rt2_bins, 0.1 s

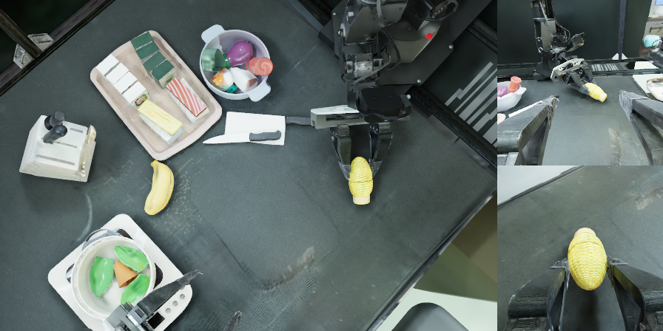R -127 -239 37, -68 57 -45, 63 78 3, 34. L -100 53 172, 1 -99 10, -100 -1 0, 60. Camera -98 -4 706, 15 -16 -97, -71 -70 1

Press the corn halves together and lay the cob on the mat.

0 128 128 128 128 128 128 170 128 128 128 128 128 128 25
